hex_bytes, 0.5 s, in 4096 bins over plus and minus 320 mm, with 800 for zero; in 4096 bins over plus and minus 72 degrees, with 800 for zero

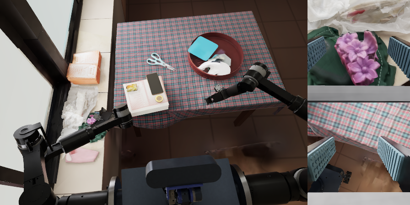R 288 1047 529, -15 94 31, 90 0 43, 59. L -385 1174 470, -69 64 33, 43 0 90, 82. Camera 1212, -2 90 44, 100 2 0

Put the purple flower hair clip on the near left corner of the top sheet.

8008008008008008004907E78018118058017FE18A
